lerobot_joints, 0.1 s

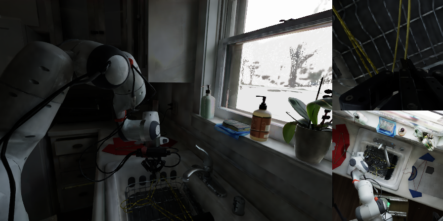R joints 5 29 20 -119 -28 141 -1, 522 218 -8, 1 -13 -99, -74 66 -10, 4. Camera 130 -426 517, 56 80 -22, 82 -57 3
{"j1.pos": 4.8, "j2.pos": 28.6, "j3.pos": 19.7, "j4.pos": -119.3, "j5.pos": -28.2, "j6.pos": 140.8, "j7.pos": -1.4, "grip.pos": 5}

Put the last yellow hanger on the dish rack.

{"j1.pos": 6.7, "j2.pos": 31.8, "j3.pos": 18.1, "j4.pos": -116.7, "j5.pos": -30.6, "j6.pos": 141.6, "j7.pos": 0.3, "grip.pos": 0}
